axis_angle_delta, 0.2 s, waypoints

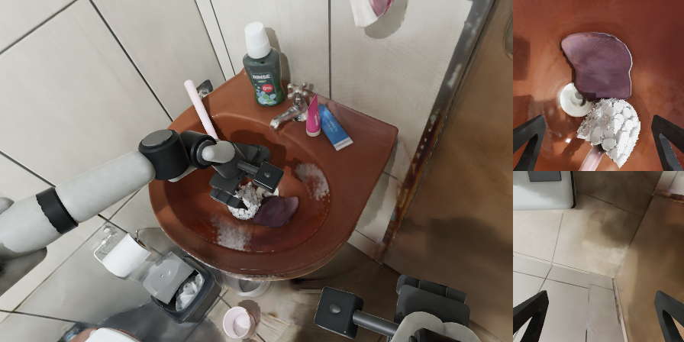R 317 -193 82, 3 -2 -100, 100 -3 3, 89. L 524 124 -35, 4 -25 -97, -98 18 -8, 89. Camera 262 -112 559, 43 35 -83, 35 -92 -20

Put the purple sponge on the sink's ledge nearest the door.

left position: -0.3 -0.5 -0.6; rotation: 0.01 0.32 -0.95 1.5; gripper: 9.0
